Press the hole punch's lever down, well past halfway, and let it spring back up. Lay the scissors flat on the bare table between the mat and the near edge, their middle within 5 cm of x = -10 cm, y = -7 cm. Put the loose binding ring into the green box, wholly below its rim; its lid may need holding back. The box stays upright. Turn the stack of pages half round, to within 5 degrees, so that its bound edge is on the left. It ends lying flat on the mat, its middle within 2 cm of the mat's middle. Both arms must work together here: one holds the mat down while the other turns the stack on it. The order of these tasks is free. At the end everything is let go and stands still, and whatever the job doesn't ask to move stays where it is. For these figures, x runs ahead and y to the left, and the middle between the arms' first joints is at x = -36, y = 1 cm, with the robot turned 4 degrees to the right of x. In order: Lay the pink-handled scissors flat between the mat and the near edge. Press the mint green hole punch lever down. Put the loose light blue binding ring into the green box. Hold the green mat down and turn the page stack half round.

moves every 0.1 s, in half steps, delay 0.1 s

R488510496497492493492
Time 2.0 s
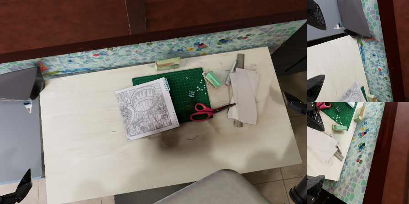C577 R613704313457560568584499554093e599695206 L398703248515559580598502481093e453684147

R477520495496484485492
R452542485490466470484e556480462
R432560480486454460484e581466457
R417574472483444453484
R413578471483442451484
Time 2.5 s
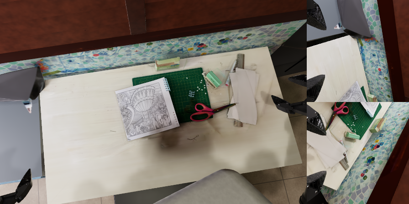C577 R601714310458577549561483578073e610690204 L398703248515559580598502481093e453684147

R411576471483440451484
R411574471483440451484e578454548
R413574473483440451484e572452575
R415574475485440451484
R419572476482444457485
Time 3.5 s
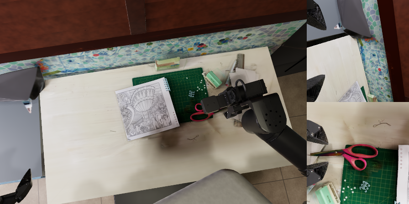C577 R566747300499600502467498594039e621679233 L398703248515559580598502481093e453684147

R492508499496494497500
R496504499e502492512
Re507492509
hold
hold
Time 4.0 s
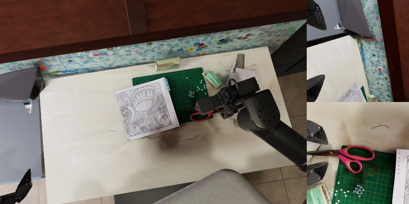C577 R565748300500600500464500593039e620679236 L398703248515559580598502481093e453684147

hold
R502504500
R502510500
R502522498
R501534496e503494507
R499538494498502500500e505494507
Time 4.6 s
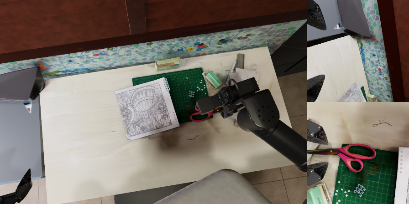C577 R565752300499600501465499593039e620679236 L398703248515559580598502481093e453684147

R504532499
R502522498
R498514498
R499508496
R499504496
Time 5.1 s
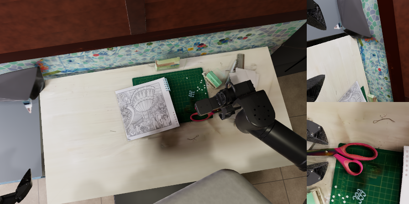C577 R566756300500600501466499594039e620679237 L398703248515559580598502481093e453684147

R499502496
R499502496
R499502496
R500502498
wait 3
R500500500500500500492
R500500500500500500492
R500500500500500500484
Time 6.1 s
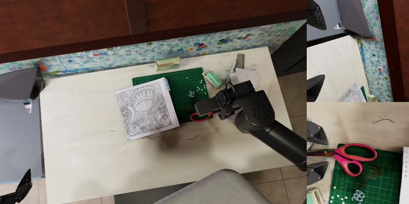C577 R565756300500600500465499594033e620679237 L398703248515559580598502481093e453684147

R500500500500500500484
R500500500500500500484
R500500500500500500485
R500500500500500500488
R500500500500500500489
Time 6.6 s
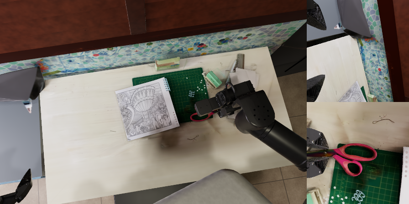C577 R565756300500600500465499594017e620679237 L398703248515559580598502481093e453684147

R500500500500500500493
R500500500500500500493
R500498500499500504493
R498496500497500510490
R490488497494500515490
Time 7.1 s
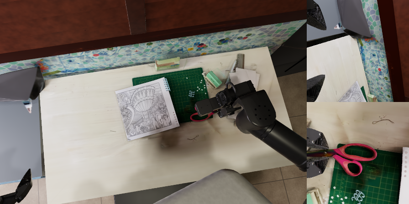C577 R565756300497600499465500594017e620679237 L398703248515559580598502481093e453684147

R482482495493500519490
R460472480499496506490
R442464467505492491490
R413462445508478489490e472508526
R410466436508470489490e471504534
